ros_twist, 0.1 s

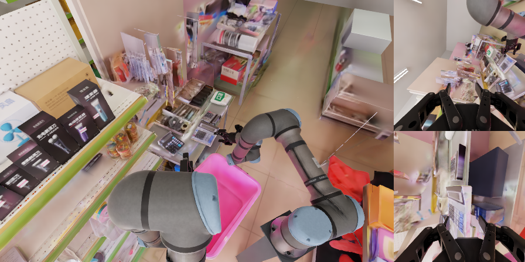R 714 -372 36, 70 52 -49, -36 -34 -87, 77. L 395 -29 486, 92 -38 0, -8 -19 -98, 68. Camera 16 107 1186, 56 -26 -79, -42 -91 0

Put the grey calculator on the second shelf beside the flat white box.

right_twist: {linear: {x: -0.002, y: 0.001, z: -0.012}, angular: {x: 0.02, y: 0.00, z: -0.04}}
right_gripper: {position: 0.076}
left_twist: {linear: {x: -0.002, y: -0.004, z: -0.005}, angular: {x: 0.06, y: -0.05, z: 0.02}}
left_gripper: {position: 0.067}
